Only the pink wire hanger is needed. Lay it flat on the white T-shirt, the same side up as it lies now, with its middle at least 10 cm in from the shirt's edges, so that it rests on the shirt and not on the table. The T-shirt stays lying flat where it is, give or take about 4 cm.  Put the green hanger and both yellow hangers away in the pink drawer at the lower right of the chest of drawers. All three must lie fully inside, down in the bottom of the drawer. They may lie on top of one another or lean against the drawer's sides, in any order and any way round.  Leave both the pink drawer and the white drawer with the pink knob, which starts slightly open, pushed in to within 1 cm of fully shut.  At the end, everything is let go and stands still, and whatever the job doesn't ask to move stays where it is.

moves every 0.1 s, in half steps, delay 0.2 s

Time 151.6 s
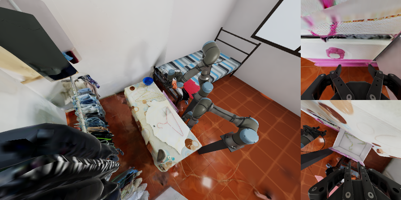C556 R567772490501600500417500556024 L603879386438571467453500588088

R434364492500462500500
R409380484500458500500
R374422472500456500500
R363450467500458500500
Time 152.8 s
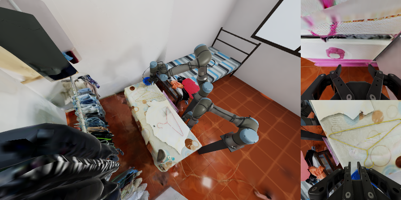C556 R506740477500600500401500489024 L603879386438571467453500588088

R447582484500488500500
R476572493
R501542498
R500520500
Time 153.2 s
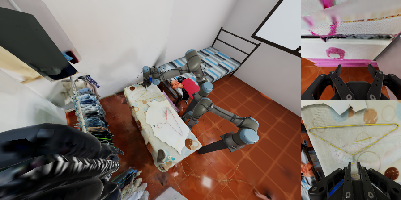C556 R490752472500600500403500477024 L603879386438571467453500588088

hold
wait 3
R501516498
R501532498
R501540498
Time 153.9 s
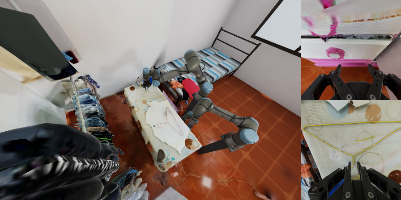C556 R490756472500600500403500476024 L603879386438571467453500588088

R500534500
R500522500
R500514500
R501508498
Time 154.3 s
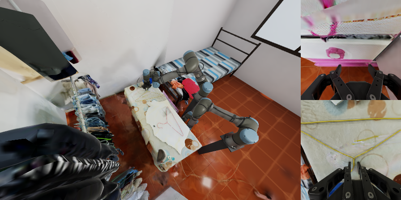C556 R490762472500600500403500476024 L603879386438571467453500588088

R501506498
R501504498500502500475
R500502500500502500475
R500502500500500500476
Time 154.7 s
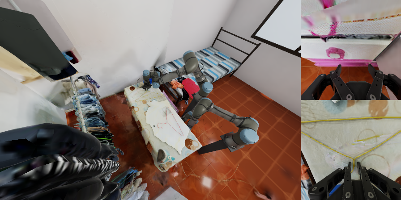C556 R490763472500600500403500476024 L603879386438571467453500588088

R500502500500500500492
R494500487
R486498473
R488488474
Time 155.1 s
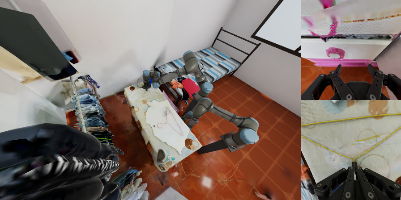C556 R489763472500600500403500477004 L603879386438571467453500588088

R492480486
R495464492
R492450490
R486434477
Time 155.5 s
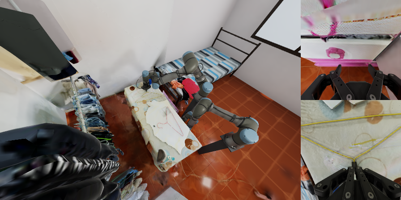C556 R488762468501600500403501477004 L603879386438571467453500588088

R481428470
R482408475
R492394490
R498424499
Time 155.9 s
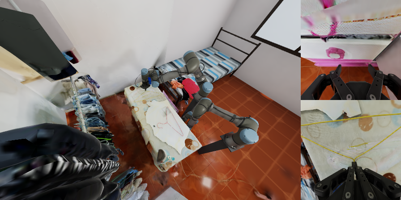C556 R486751464501600500403501477004 L603879386438571467453500588088

R500464500
R500496500
R500496500
R500496500
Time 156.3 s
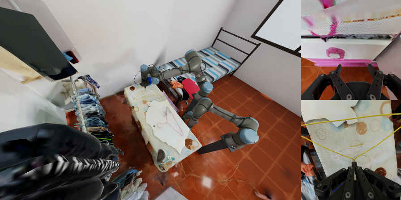C556 R485740464500600500403500477004 L603879386438571467453500588088

R500496500
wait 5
R526500507500510500496
R552500515500522500496
R594500527500540500496
R616500534500550500496
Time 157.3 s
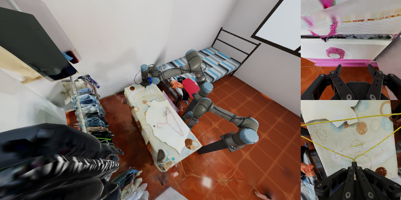C556 R487740464500600500402500480004 L603879386438571467453500588088

R636498539500558500497
R636498539500558500496
R637498540500558500496
R637500540500558500496
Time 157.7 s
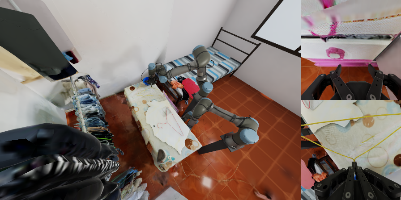C556 R509739471500600500401500512004 L603879386438571467453500588088

R637498540500558500496
R637498540500558500496
R637498540500558500496
R637498540500560500497
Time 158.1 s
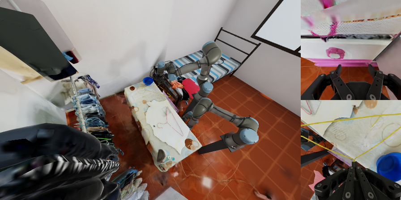C556 R534739478500600500412500547003 L603879386438571467453500588088

R637500540500560500497
R637502540500560500496
R628530537501558498496
R617556535501558498497
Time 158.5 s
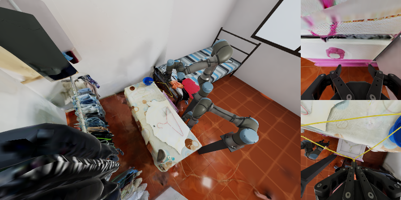C556 R560739485500600500435500576003 L603879386438571467453500588088

R576600521503536495496
R542624512503514495496
R509644501504500493496
R501646498504500493496
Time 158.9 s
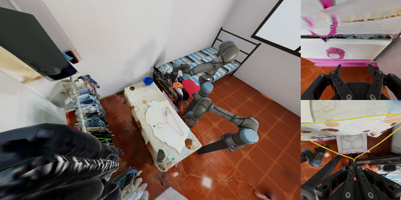C556 R578751491501600501461500592003 L603879386438571467453500588088

R495648497504500493496
R495648497502500492497
R498648496502500492496
R496646495502500492496
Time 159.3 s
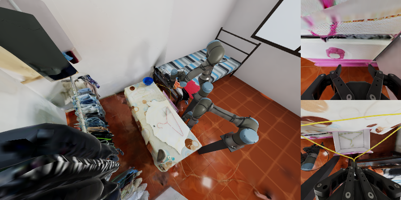C556 R578777490505600503461499592003 L603879386438571467453500588088

R495646497504500493497
R495644497504500493496
R495640497505500491497
R495634497504500490496
